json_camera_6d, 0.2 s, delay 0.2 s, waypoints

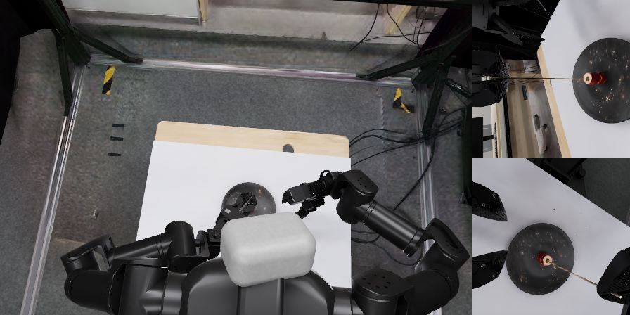R 175 178 1366, -44 41 80, -31 -91 29, 45. L 50 127 1281, 46 -44 77, -82 -55 17, 1. Camera 1509, 1 -30 -95
{"right": {"position": [0.175, 0.178, 1.366], "rotation": [-0.841, 0.119, -0.527, -0.310, -0.905, 0.291], "gripper": 0.045}, "left": {"position": [0.050, 0.127, 1.281], "rotation": [-0.346, 0.711, 0.613, -0.818, -0.548, 0.173], "gripper": 0.001}}

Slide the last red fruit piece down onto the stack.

{"right": {"position": [0.175, 0.178, 1.366], "rotation": [-0.841, 0.113, -0.530, -0.302, -0.909, 0.286], "gripper": 0.045}, "left": {"position": [0.050, 0.132, 1.293], "rotation": [-0.346, 0.711, 0.613, -0.818, -0.548, 0.174], "gripper": 0.000}}
